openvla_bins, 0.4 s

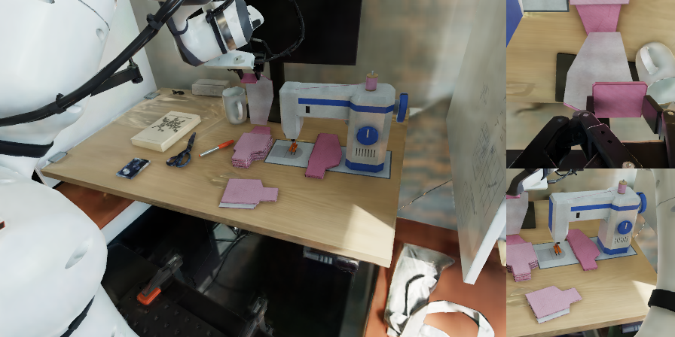R -11 -294 1003, 26 39 88, -94 -12 33, 53. Camera 610, -11 -79 -60

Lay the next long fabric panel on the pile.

120 155 117 118 127 132 102
